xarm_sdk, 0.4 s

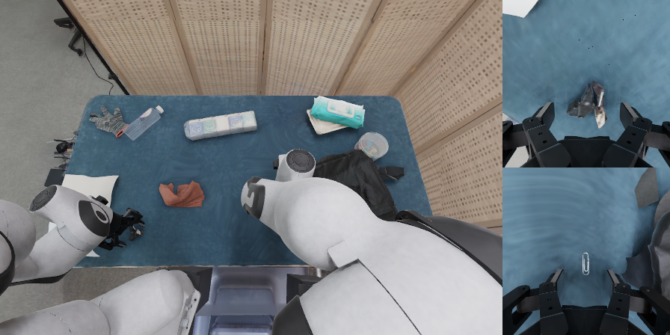R 357 -102 22, 0 0 -100, 8 -100 0, 50. L 175 421 23, -14 -20 -97, 83 -55 -1, 77. Camera 134 2 851, 36 2 -93, 8 -100 0
right.set_servo_cartesian([356.9, -102.4, 22.3, 179.9, 0.1, 4.6])
right.set_gripper_position(497)
left.set_servo_cartesian([175.2, 421.4, 22.9, -179.5, 14.4, 56.7])
left.set_gripper_position(775)

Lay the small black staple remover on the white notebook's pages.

right.set_servo_cartesian([356.9, -102.4, 22.3, 179.9, 0.1, 4.7])
right.set_gripper_position(499)
left.set_servo_cartesian([175.8, 422.1, 23.0, -179.6, 14.2, 56.8])
left.set_gripper_position(405)
